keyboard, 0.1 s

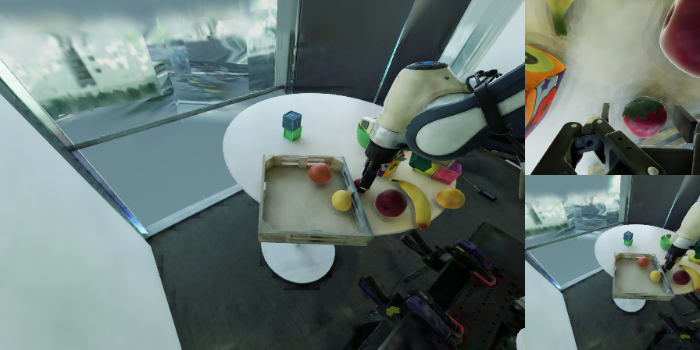R 325 467 417, 0 100 -2, -53 -2 -85, 69. Camera 493, 0 72 70, 100 0 0

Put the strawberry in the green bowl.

> x41
